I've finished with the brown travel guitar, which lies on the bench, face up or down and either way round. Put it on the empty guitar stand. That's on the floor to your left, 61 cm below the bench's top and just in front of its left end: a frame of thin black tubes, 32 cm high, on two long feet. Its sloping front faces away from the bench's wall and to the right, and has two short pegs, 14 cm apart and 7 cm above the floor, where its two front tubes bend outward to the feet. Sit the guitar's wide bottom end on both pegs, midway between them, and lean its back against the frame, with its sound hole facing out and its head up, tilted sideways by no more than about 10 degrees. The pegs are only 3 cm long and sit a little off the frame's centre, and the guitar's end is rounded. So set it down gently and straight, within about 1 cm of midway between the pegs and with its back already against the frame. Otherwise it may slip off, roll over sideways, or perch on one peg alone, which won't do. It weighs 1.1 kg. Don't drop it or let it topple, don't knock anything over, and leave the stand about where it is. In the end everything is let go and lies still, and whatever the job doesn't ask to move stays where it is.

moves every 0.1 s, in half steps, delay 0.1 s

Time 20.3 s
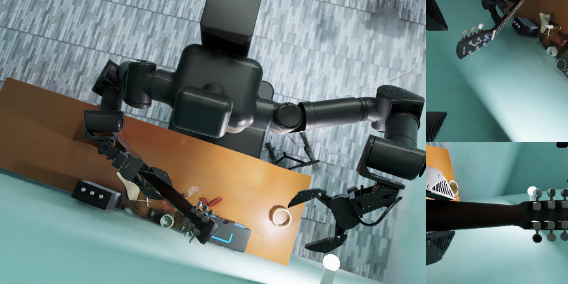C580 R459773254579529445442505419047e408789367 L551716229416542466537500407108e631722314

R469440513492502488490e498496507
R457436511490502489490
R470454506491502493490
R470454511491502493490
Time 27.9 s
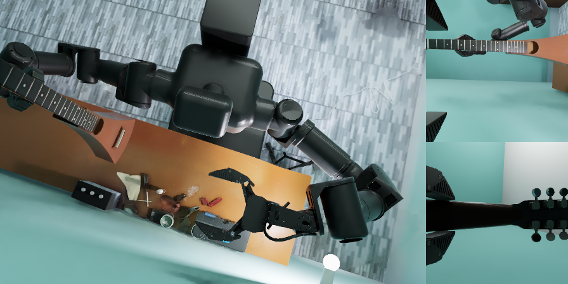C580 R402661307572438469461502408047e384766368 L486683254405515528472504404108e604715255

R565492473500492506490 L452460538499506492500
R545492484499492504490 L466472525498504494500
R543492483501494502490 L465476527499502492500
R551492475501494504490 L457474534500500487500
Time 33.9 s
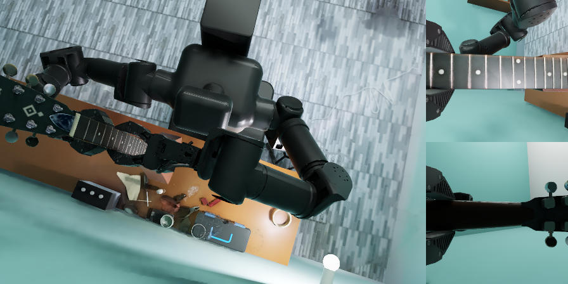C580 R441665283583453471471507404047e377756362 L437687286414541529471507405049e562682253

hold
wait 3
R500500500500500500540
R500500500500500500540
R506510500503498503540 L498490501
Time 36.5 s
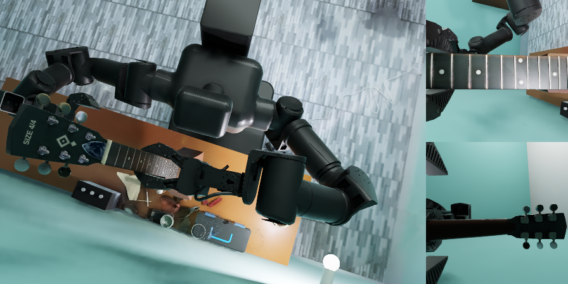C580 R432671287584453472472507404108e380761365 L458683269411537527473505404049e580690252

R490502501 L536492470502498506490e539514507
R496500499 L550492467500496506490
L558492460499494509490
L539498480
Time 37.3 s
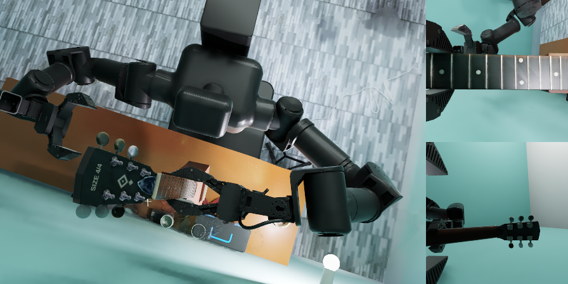C580 R431671287583453472471507404108e381762365 L478677256406526523477503403049e597700255

L541500485499498504490
L555498480500498506490
L564494471501494508490
L543500483
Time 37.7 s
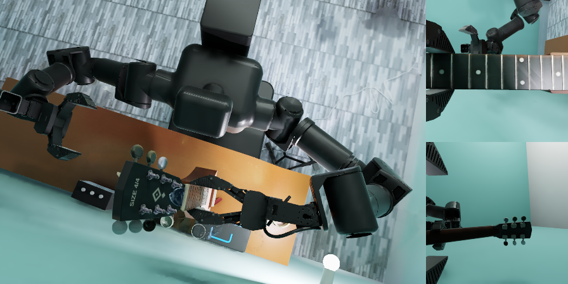C580 R431671287583453472471507404108e381762365 L489675251404520520480502402049e605705259

L544504486499498503490
L555504482499496504490e542522534
L565502475500492506490e546526541
L541504485501496504490
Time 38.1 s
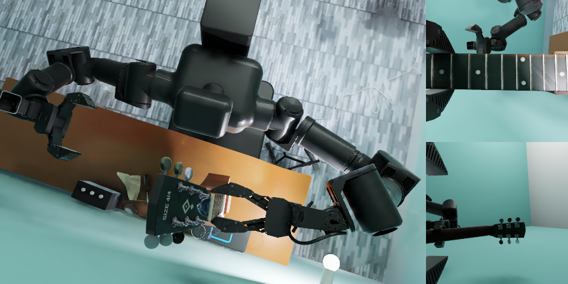C580 R431671287583453472471507404108e381762365 L501675247403516517483501401049e612710265

L540506486501496504490
L553508483499494504490
L563506475500492506490
L540506486
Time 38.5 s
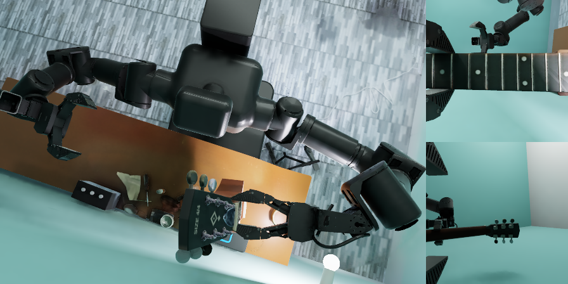C580 R431671287583453472471507404108e381762365 L512675242401512512488500401049e618714271

L540512486501496502490
L555514480501492502490
L563514475499490504490
L540512488
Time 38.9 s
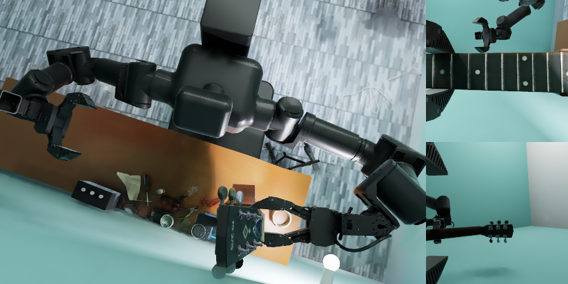C580 R431671287583453472471507404108e381762365 L524676238401509507493499400049e623719277

L537520485502494499490
L547526483502492499490
L557530475502490499490
L535524485502494499490
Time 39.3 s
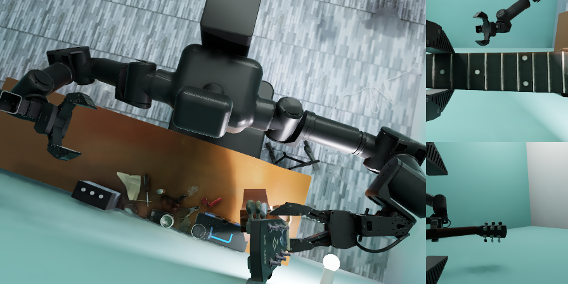C580 R431671287583453472471507404108e381762365 L535680234400508500499499400049e626723284

L534526483502494499490
L546534481502494499490
L555538476504490499490
L533528486504494499490
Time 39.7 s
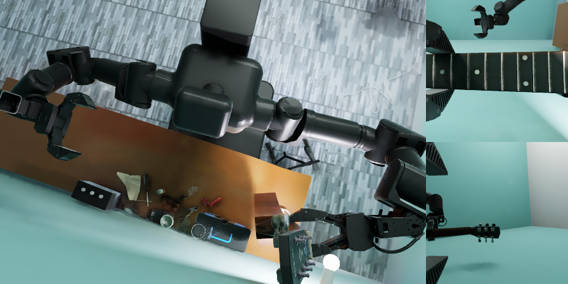C580 R431671287583453472471507404108e381762365 L546685229400508494506499400049e629727290

L534528488504494499490
L546534486504494499490
L556538480504490499490
L534526488503494501490
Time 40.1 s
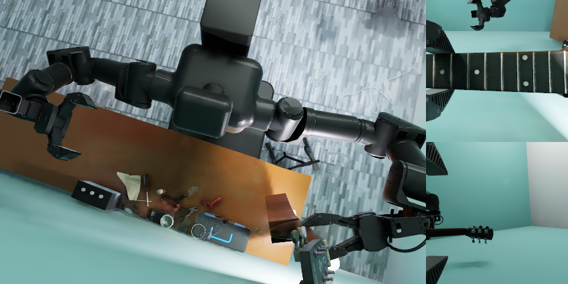C580 R431671287583453472471507404108e381762365 L556690226401508487512499401049e630730296

L536528489503494501490
L547534489504492499490
L557538486506488498490
L536526494504494499490
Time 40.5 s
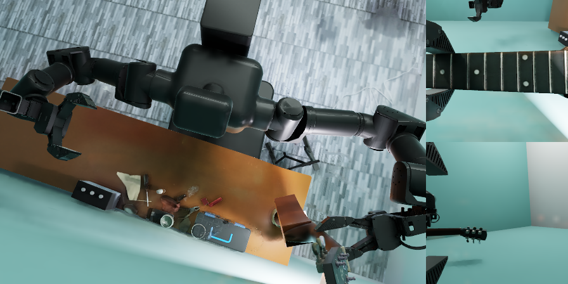C580 R431671287583453472471507404108e381762365 L567695223402508480520499402049e631733303

L537526495502494499490
L547532494502492499490
L558536490504488501490
L537526495504492501490
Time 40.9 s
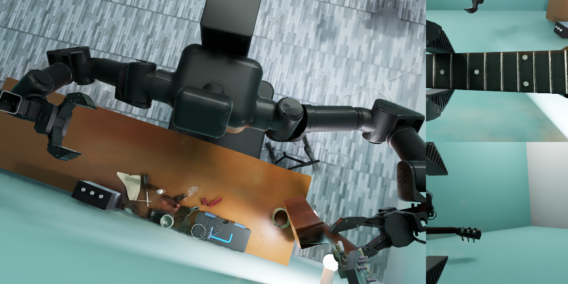C580 R431671287583453472471507404108e381762365 L578700222404508472528499404049e632735309

L535524498502492499490
L547530500502492499490
L558536496504488499490
L535526498504492499490
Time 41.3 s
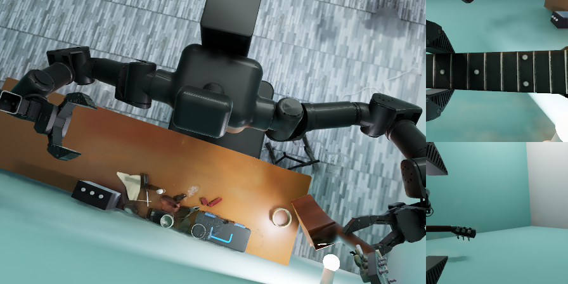C580 R431671287583453472471507404108e381762365 L590705221407509464536499407049e632737314

L534524501504492499490
L546528503504490499490
L560534502504484499490
L535524502502490499490
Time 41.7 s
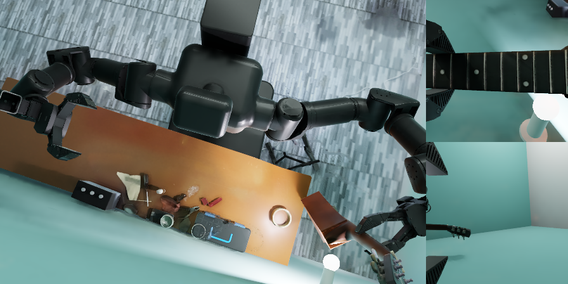C580 R431671287583453472471507404108e381762365 L601710221411510455545498411049e631739319

L532524506504492499490
L541530509505488496490e496492536
L557536509505484496490e493490545
L534524507503490497490
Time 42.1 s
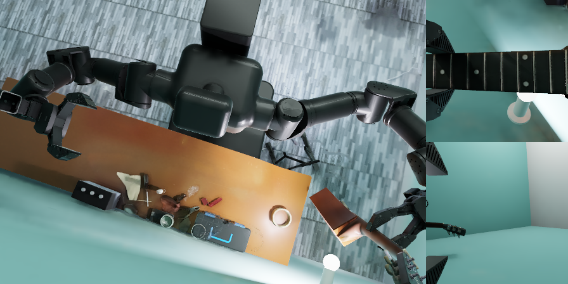C580 R431671287583453472471507404108e381762365 L612715223417513446554498416049e630739326

L531526510505490496490
L540534516507486495490
L550542520508482493490
L528528513507488495490e491484535
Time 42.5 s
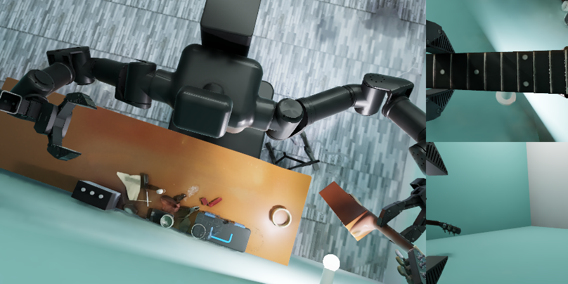C580 R431671287583453472471507404108e381762365 L623721227424518437564497423049e628738333

L522528515509488495490e489478540
L530536525512484492490
L541542530512480492490
L533542533514480491490
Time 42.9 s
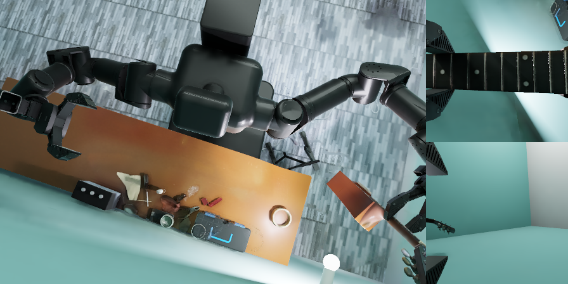C580 R431671287583453472471507404108e381762365 L632728232435526429573498432049e625736342

L529544534517478489490e475474554
L518534527514482493490e478470544
L513536531518482491490
L514542540522478490490
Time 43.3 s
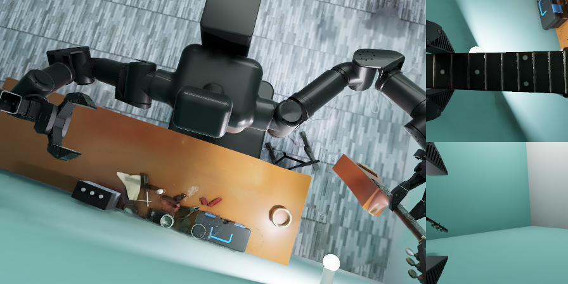C580 R431671287583453472471507404108e381762365 L639735239449537422583499445049e620733352

L508532529517486494490
L504530528517486494490
L505538538524478491490
L507546550531474491490e463450539
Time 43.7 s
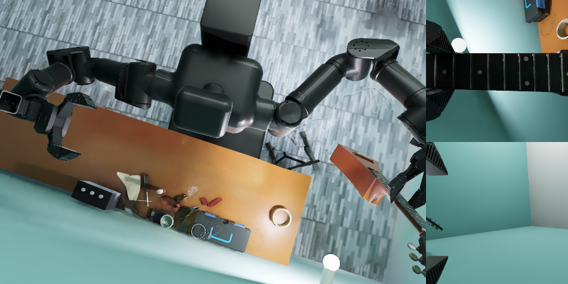C580 R431671287583453472471507404108e381762365 L644742247465551421591500459049e614728359

L500546549531476491490e465448534
L499546549531476491490
L497546552531476493490
L494546555532478495490
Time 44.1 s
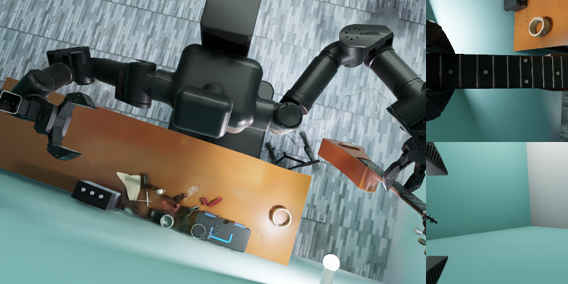C580 R431671287583453472471507404108e381762365 L646751258483567428598501478048e608719365

L495548557534478494490
L496550559535478496490
L494550560533478497490
L494534543523486498490
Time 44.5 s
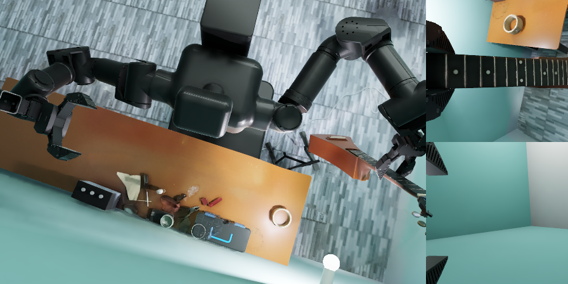C580 R431671287583453472471507404108e381762365 L646760270496582443600502496048e604712366

L494534543521488499490
L496544554525482499490
L494542553524484502490
L491544552522486503490
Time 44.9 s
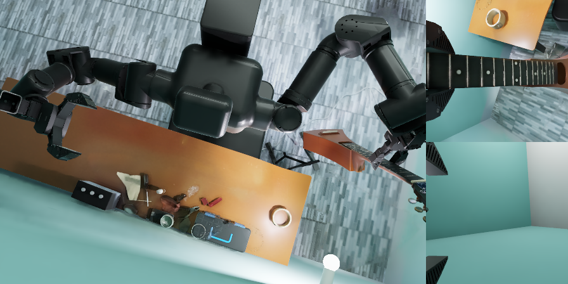C580 R431671287583453472471507404108e381762365 L645766278501589454600502506048e602708366

L494550560523484500490e481466500
L492554567524484502490e475460502
L490558567522486503490
L489562565518488504490
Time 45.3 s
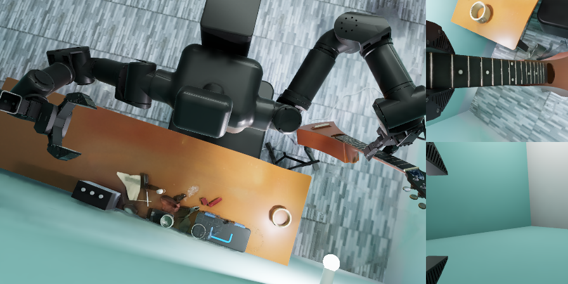C580 R431671287583453472471507404108e381762365 L645775289506593465598500518048e600704367

L484562563517488505490
L486546545514492503490e484482504
L488550538511494502490e484484504
L490564542511494500490
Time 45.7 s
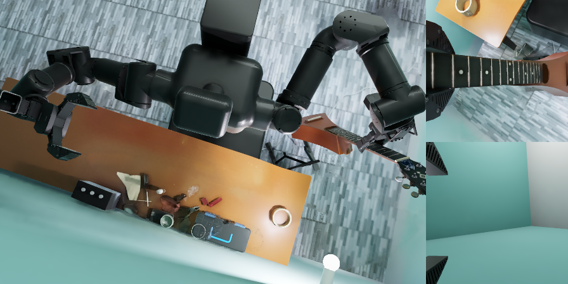C580 R431671287583453472471507404108e381762365 L644784296507595471597500524048e597705369

L485574548510492503490
L481552530506496504490
L486554520505500502490e499514504
L493568515e506522504
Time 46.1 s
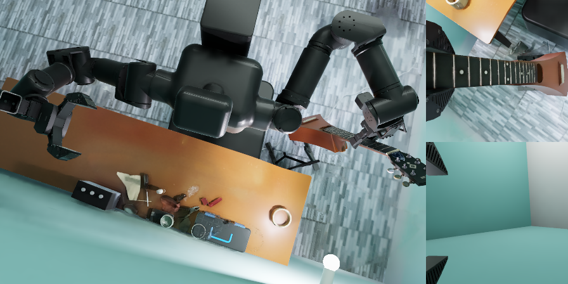C580 R431671287583453472471507404108e381762365 L643795301508596472596500528048e596709371

L492580518
L483562512504502505490
L481560507499502504490
L487570507498502501490
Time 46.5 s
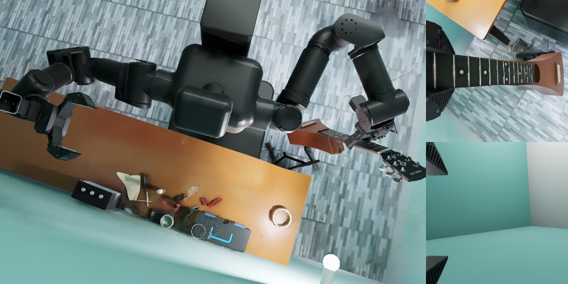C580 R431671287583453472471507404108e381762365 L644807302508595471596500528048e597716373

L487580507498500501490
L483560506
L482558504497502503490e496516506
L489570506495502498490e490518508
